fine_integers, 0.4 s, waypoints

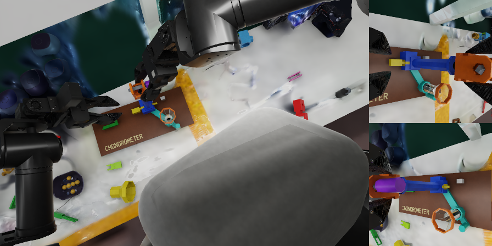R 404 73 215, 2 50 -87, -100 0 -2, 40. L 406 169 114, 0 -70 -71, -100 -1 1, 27. Camera 145 34 873, 19 -7 -98, -34 -94 0
40366,7295,21467,-19247,19146,4923,4005,40554,16869,11393,17805,-17493,7153,2682

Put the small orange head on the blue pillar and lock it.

40463,7196,21395,-19217,19171,4918,0,40558,16875,11390,17805,-17494,7150,2826
